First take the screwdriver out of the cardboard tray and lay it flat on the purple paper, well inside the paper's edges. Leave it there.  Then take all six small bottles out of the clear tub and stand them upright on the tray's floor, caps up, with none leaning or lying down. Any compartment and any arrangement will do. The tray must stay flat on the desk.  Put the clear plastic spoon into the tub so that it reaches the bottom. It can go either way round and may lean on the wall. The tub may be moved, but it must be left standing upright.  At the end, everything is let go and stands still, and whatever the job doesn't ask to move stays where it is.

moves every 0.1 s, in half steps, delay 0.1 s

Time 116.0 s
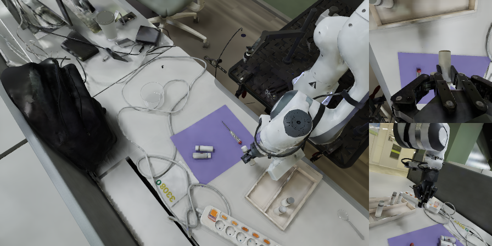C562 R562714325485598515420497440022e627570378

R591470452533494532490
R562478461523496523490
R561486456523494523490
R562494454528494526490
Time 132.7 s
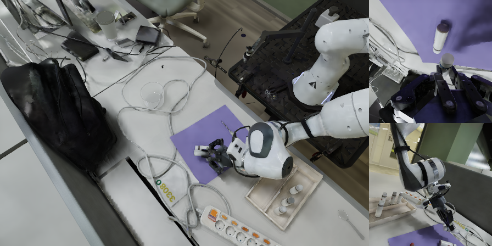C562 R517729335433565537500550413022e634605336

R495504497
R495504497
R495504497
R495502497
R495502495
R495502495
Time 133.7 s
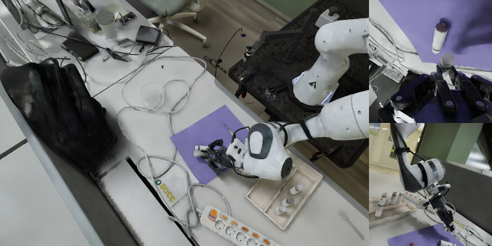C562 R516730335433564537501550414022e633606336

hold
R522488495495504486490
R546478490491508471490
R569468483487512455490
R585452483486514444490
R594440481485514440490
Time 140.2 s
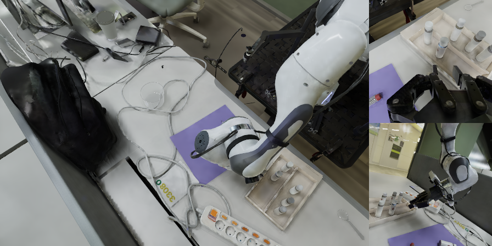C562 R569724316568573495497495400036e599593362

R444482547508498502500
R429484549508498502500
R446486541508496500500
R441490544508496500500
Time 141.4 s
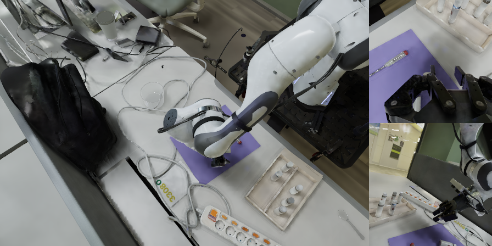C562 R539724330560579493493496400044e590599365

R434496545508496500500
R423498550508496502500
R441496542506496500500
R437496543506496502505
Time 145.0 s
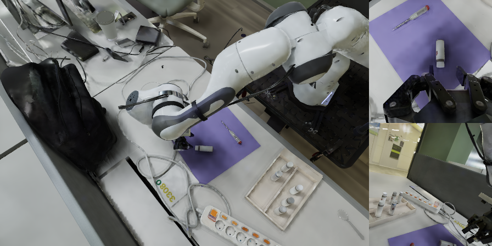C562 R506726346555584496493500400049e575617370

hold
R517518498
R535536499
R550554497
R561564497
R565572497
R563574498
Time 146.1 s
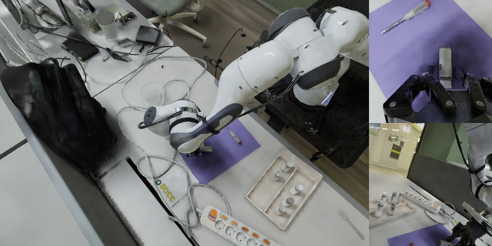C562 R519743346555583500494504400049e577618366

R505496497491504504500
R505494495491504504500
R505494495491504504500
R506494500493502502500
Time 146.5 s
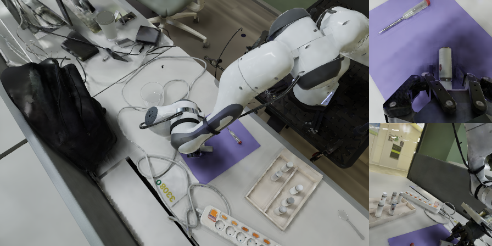C562 R519744345555584498493502400049e578617366

R508494502
R506496502
R504498501
R502500501500500500460
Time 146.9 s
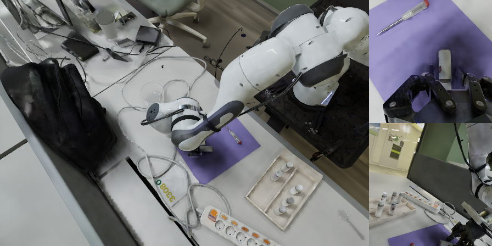C562 R520743345554584496493500400049e578615366

R500502500502500501460
R498502499502500501460
R498502499500500500464
R496502499500500500473
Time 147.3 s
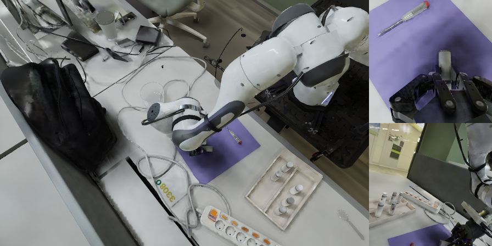C562 R520743345554584496493500400023e579615366

R498502501500500500478
R498502501500500500478
R498502501500500500478
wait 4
R498486499
R498470499
R498436499
R501404498
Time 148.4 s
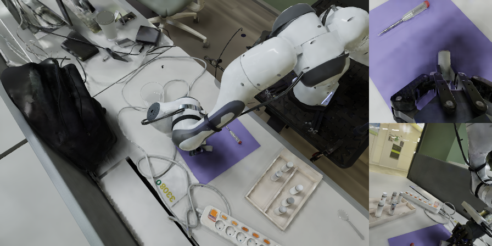C562 R519741345553585496493500400023e579613366

R506412500
R514434502
R519462507
R522482510505498495490
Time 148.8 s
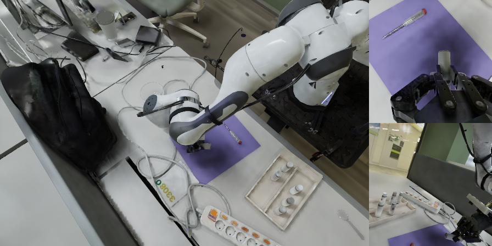C562 R517732344552585493492497400023e581609367

R522490512507498496490
R518490509507498496490
R514488508505498495490
R507488506
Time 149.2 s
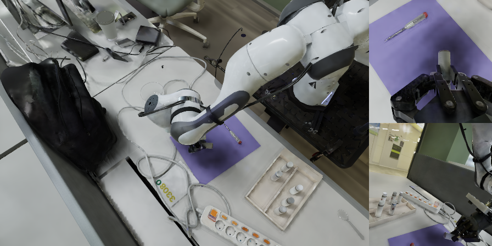C562 R519732345554584495493499400023e581608367

R503490505
R499494504
hold
hold
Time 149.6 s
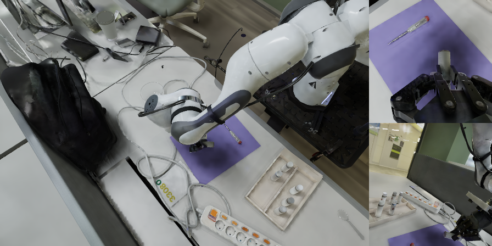C562 R520730345554584496493500400023e582608367

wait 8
R499502498
R499502496
R499502496
R499502498
hold
hold
hold
hold
hold
hold
R508498492489488503490
R519494484478476505490
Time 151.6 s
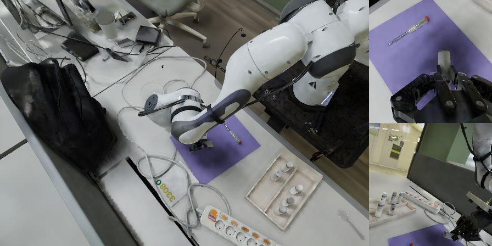C562 R520730345554584496494499400023e582607368

R528492479467468508490
R535488476461464508490
R541482478458464510490
R543478478456464509490
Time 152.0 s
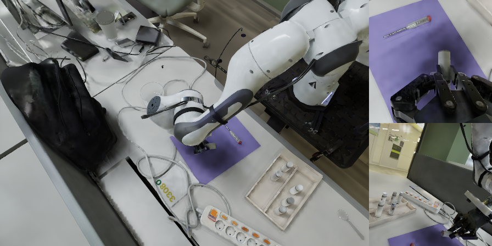C562 R523730342554584493512484402023e583605368

R545478477454464509490
R546478475454464509490
R546480473454464510490
R546482473454464510490
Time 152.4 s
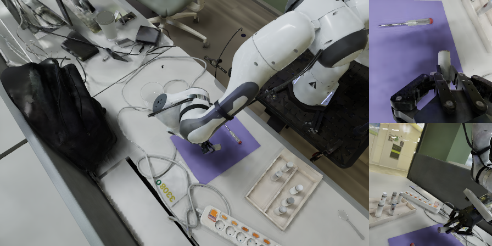C562 R528728339554583488532466412023e585600371

R548484474454466510490
R548484475454466509490
R548484475454466509490
R548486475454466509490
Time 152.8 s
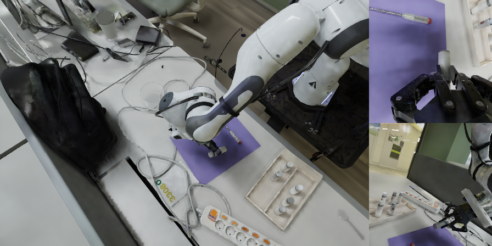C562 R534727335556581482549450429023e586597373

R546486475454466510490
R548488474454466510490
R548488474454466510490
R548490474454466510490
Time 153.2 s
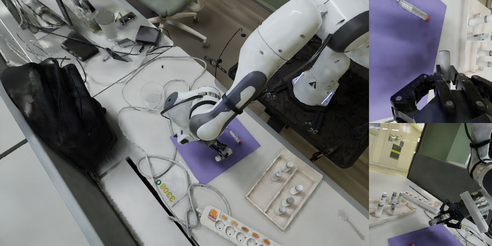C562 R540725331558578476562438452023e587594375

R548490474456466511490
R548492474456466511490
R549494472456466511490
R551494472456466511490
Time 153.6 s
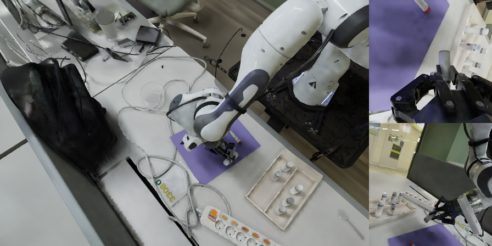C562 R546724326562574473571433479023e587593377

R551496472456466509490
R551496472456466509490
R553496473454468509490
R553496471454468509490
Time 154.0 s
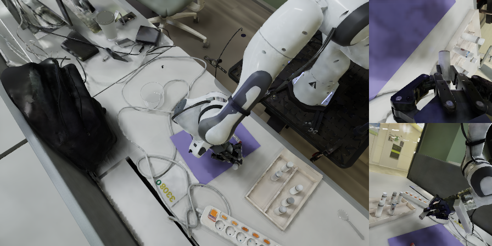C562 R553724322565570471575434507023e587593377

R555496473454466509490
R555498473455466507490
R555498471455466507490
R555498471455466507490
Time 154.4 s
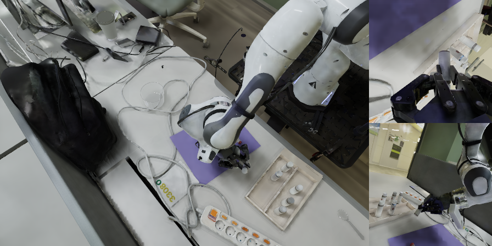C562 R560724317569566470573441535023e587593377

R555500471455466505490
R555502471455466505490
R555502471456466503490
R555504471456464503490
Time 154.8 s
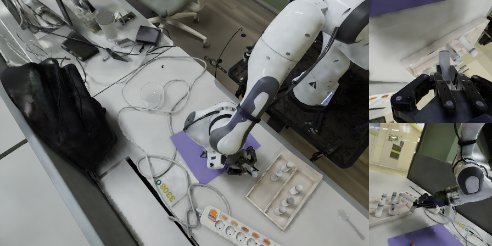C562 R567723312572563471565453559023e587593377

R555506471456464503490
R555506473456464503490
R552508475456464503490
R550510476458462503490
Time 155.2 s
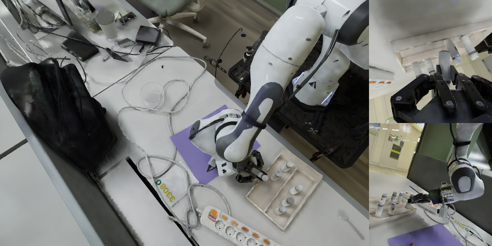C562 R574723307576559473553468579023e586595376

R547516477458462503490e493522481
R544520481458460503490
R530538487460462504490
R520550493466464503490
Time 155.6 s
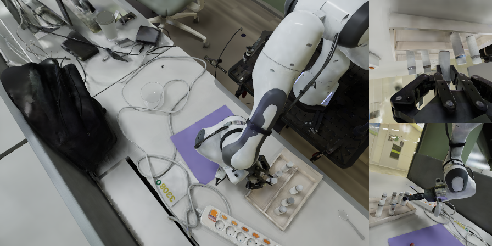C562 R581724304580555475537487592023e585597374

R513556499470470502490
R506546500481478501490
R504542501488486499490
R502536501494492500490e474534504
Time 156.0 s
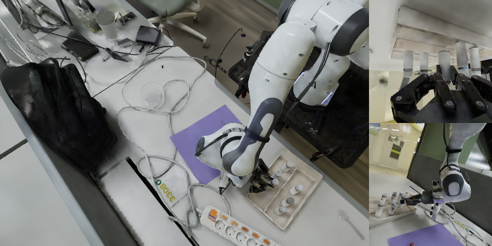C562 R582730303581554478527498596023e583601373

R503534503496494499490e475530508
R501528502
R499530502
R498534501
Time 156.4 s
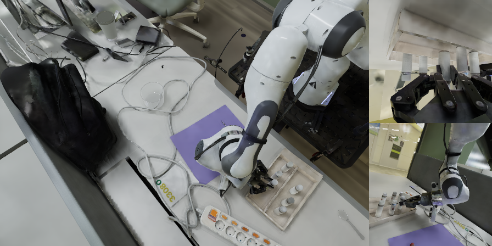C562 R582732303582553479525499597023e580604373

R500530500
R502532501e480522511
R502532501e479522515
R502528501
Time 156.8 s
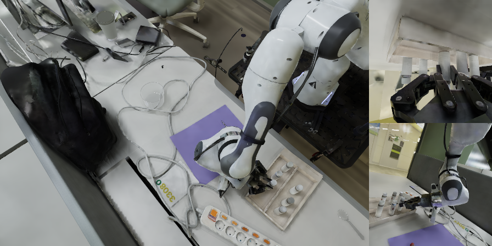C562 R582734303582553480524500597023e579606374

R499524502
R501522502
R502520501
R504520501
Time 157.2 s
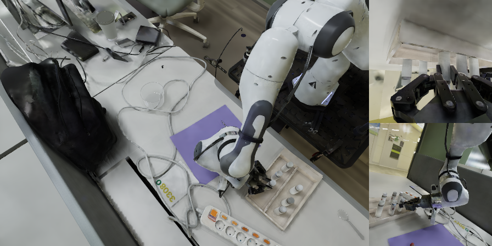C562 R582734303583553479524500597023e577607376

R504520501
R504518501
R504512501
R502506501
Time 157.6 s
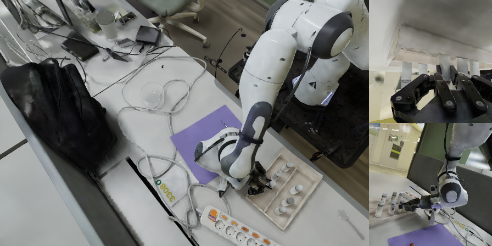C562 R582736303582553479525500597023e577608376

R502506501
R502506501
R499504502
R499502502
R499502502500500500514
R499502502500500500514
R499502502500500500514e490506516
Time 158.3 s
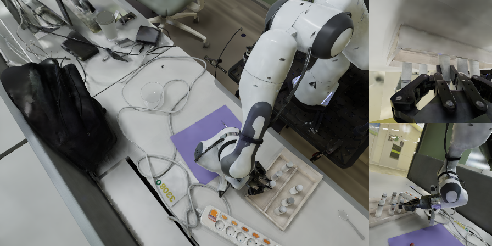C562 R582736303582553479525500597029e577608376

R499500502500500500507e489506518
R473476507
R444454514
R440410515504504507500
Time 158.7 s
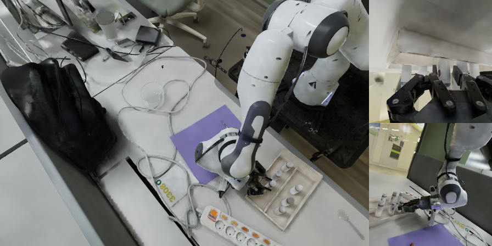C562 R580736304581554479525500597037e576607378

R451370514509508513500
R503364495519512524500
R555372479527514532500
R596408472528514534500
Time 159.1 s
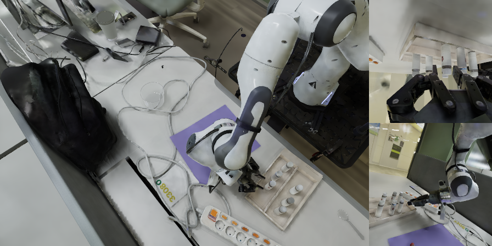C562 R573723301576561477531496595037e581599380

R614446468526516534500
R615472473523516531500
R584484487517516523500
R575488489515516523500
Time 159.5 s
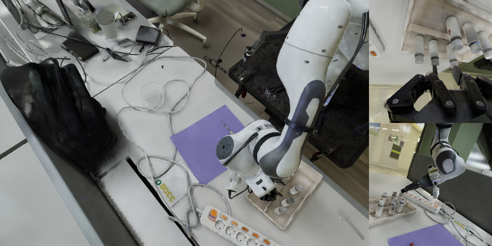C562 R589717293564575483537490593037e595586377

R570488485515518523500
R578488477516520525500
R567486483513516520500
R570484479513516522500
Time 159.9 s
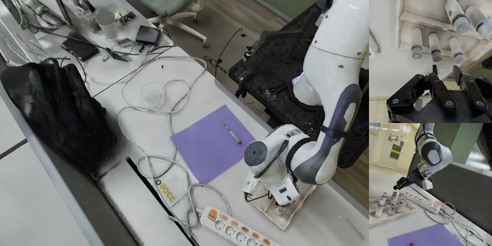C562 R599718289555582485544487589037e603582374

R570486477514518524500
R575488474518520527500
R582492472519518530500
R584494473520518532500
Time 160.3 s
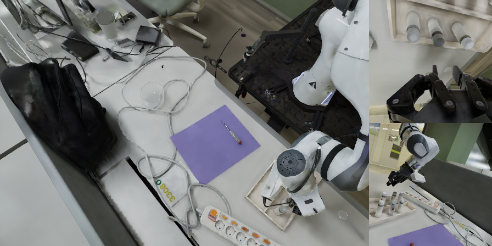C562 R610719282545589487553485584037e611579370

R575496476520516532500
R568498477520518532500
R564498476522518535500
R557498474520518532500
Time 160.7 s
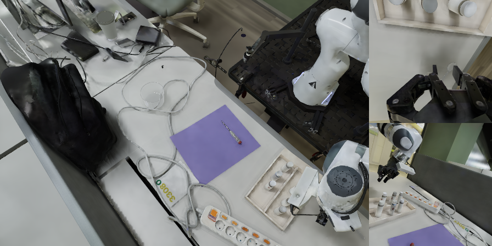C562 R624720277530595495561485578037e620579365

R559496466518518532494
R560498460518518532494
R558502460519518530500
R563510459521518528500
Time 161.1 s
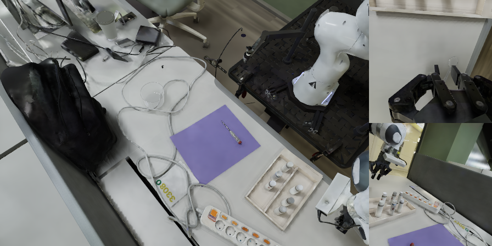C562 R635720272515599502569489572030e628580360

R564514455521520528500
R560518454523520529500
R561518450523518529500
R563520449523518529500
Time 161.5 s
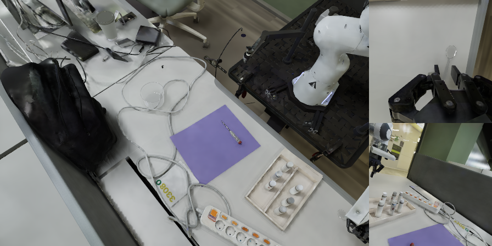C562 R647722266502599511576491565030e636585353

R559518447521518528500
R540514457517514523500
R531512461515512521500
R521508466514510518500
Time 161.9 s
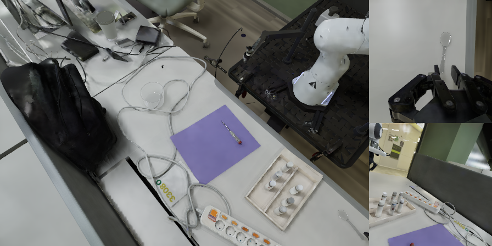C562 R658725260493598519581494559030e643593345

R518504470512510518500
R519502474512508516500
R518500478510506515500
R513498481509506513500e539534479
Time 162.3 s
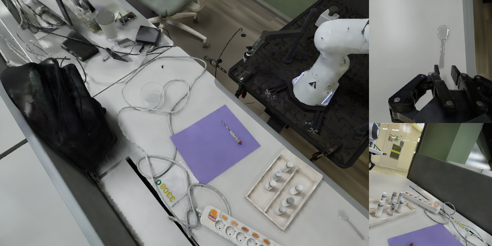C562 R662727257488596524583496555030e647599340

R510496484507504512500
R510496486507504512500
R515494490508506510500
R517492490508506508500
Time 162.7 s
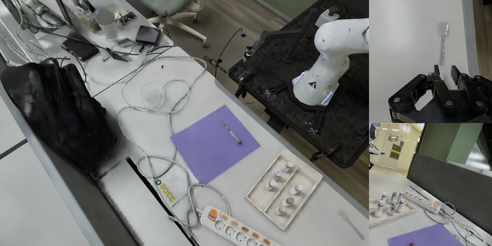C562 R663728255484595526584499554030e650603338

R510490492507504506500
R505490495505504505500
R501488498505502503500
R499488502
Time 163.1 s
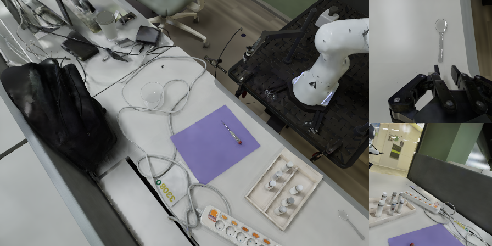C562 R665729254483595528585500553030e651605336

R499486502
R501486502
R503488503
R505492503
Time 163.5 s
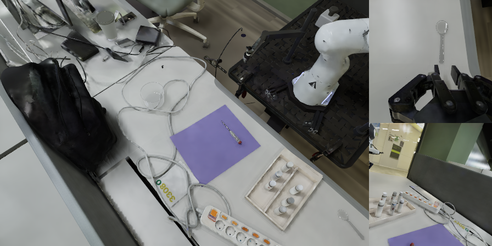C562 R664728254481594529585501553030e652606336

R505496503
hold
hold
hold
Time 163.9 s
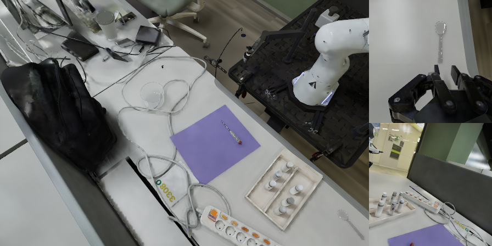C562 R665727254482594530585500553030e653606336

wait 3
R495522511
R492544521
R486564529498496499500
R481576532
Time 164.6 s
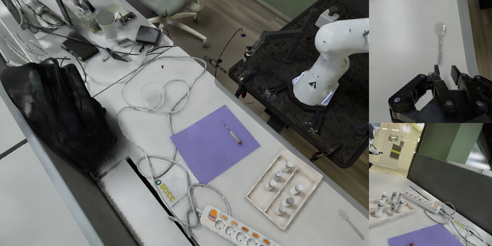C562 R664731256482593531585499552030e653607336

R483568526
R484554521
R487538511496496499500
R490528506496496501500
